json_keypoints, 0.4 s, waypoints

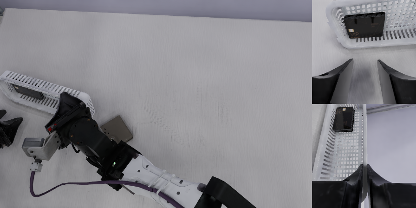R 397 238 126, 59 79 -18, 30 0 95, 8. L 375 406 43, 91 -31 -28, -32 -95 1, 50. Camera 138 0 752, 38 2 -92, 5 -100 0
{"right": {"points": [326.7, 143.7, 147.6, 393.2, 238.1, 112.2, 401.6, 238.1, 139.0]}, "left": {"points": [265.5, 443.1, 77.2, 363.6, 373.3, 43.7, 385.7, 439.6, 43.2]}}

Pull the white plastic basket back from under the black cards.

{"right": {"points": [335.5, 149.7, 136.1, 403.4, 244.9, 107.2, 409.3, 244.4, 126.3]}, "left": {"points": [301.4, 433.1, 76.6, 403.4, 368.1, 44.7, 422.2, 435.9, 44.3]}}
